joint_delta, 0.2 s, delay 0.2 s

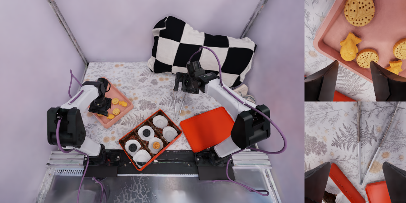R joints 21 91 73 -36 0 26, 364 -148 164, 56 21 -80, 0 -97 -25, 89. L joints -3 90 61 -60 -14 -87, 266 304 84, 3 26 -97, 99 -10 1, 51. Camera -122 12 857, 51 2 -86, 1 -100 -2

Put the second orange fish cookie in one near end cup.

L521506438579506526499
